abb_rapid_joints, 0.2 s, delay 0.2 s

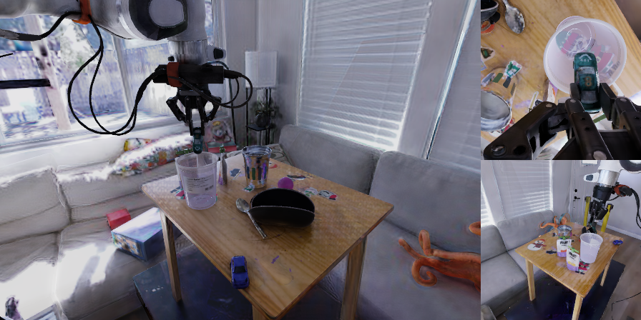R joints -8 -16 12 -112 9 102 -42, 496 75 221, 10 11 -99, -71 70 1, 27. Camera 133 -456 400, 64 66 -39, 71 -71 -2
MoveAbsJ [-7.9,-15.6,12.2,-111.8,8.6,101.9,-42.1], vmax, fine, tool0;
g_MoveTo 26.6;

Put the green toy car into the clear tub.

MoveAbsJ [-7.5,-17.8,12.5,-115.4,9.5,105.3,-41.5], vmax, fine, tool0;
g_MoveTo 0.3;
